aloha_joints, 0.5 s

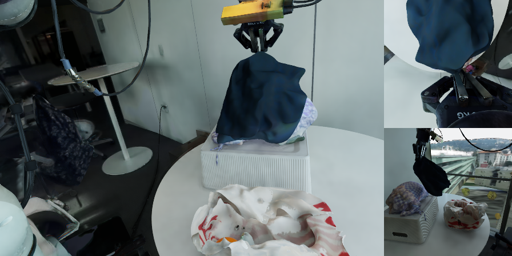R joints 26 13 -23 -89 21 119 -37, 706 112 458, 30 24 -92, -55 83 4, 12. Camera 192 -399 571, 40 82 -40, 85 -50 -17
[0.450, 0.235, -0.410, -1.550, 0.367, 2.084, -0.645, 0.14]

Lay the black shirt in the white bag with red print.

[0.450, -0.001, -0.442, -1.855, 0.301, 2.161, -0.665, 0.00]
